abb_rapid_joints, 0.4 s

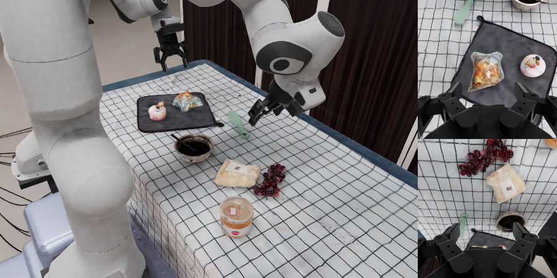R joints 2 0 -2 -133 34 126 19, 494 -162 211, -3 45 -89, -100 -6 0, 85. L joints 6 16 20 -121 -36 119 90, 507 391 147, 2 -46 -89, -100 -5 1, 85. Camera -56 -743 701, 43 69 -58, 84 -54 0
T_ROB_R: MoveAbsJ [2.4,0.1,-2.3,-133.0,34.1,126.1,19.4], vmax, fine, tool0;
T_ROB_R: g_MoveTo 84.7;
T_ROB_L: MoveAbsJ [6.0,16.3,19.9,-121.3,-35.6,119.4,90.0], vmax, fine, tool0;
T_ROB_L: g_MoveTo 84.7;

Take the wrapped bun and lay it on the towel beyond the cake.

T_ROB_R: g_MoveTo 85.0;
T_ROB_L: MoveAbsJ [5.3,15.4,20.4,-122.1,-35.5,120.1,89.9], vmax, fine, tool0;
T_ROB_L: g_MoveTo 84.8;
